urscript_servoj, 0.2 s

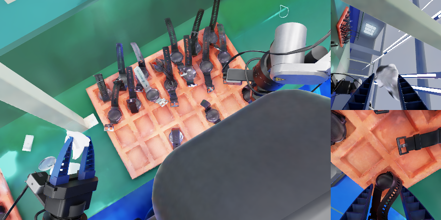R joints -9 -78 38 -123 124 -68 88, 199 -341 49, -1 0 -100, 75 -66 -1, 52. L joints 38 26 1 -128 -35 -47 -86, 270 144 330, 71 -66 26, 13 48 87, 43. Camera 129 26 897, 19 -12 -97, -52 -86 0
servoj([-0.1527, -1.3658, 0.6712, -2.1513, 2.1648, -1.1792, 1.5315]) # right
rq_move(126) # right
servoj([0.6598, 0.4591, 0.0250, -2.2281, -0.6158, -0.8250, -1.4961]) # left
rq_move(148) # left

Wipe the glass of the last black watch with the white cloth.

servoj([-0.1520, -1.3532, 0.6786, -2.1367, 2.1751, -1.1729, 1.5249]) # right
rq_move(129) # right
rq_move(255) # left
